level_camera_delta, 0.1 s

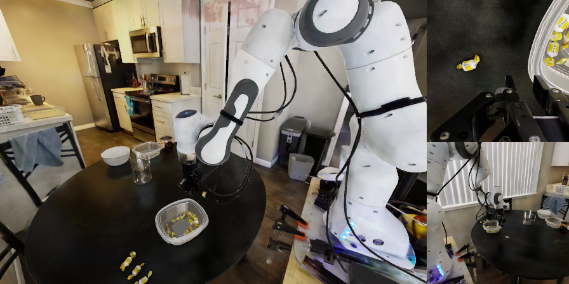R -84 481 580, 0 99 13, -58 10 -81, 28. Camera 578, 0 41 91, 100 0 0

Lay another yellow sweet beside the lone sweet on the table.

R489493472509445494501
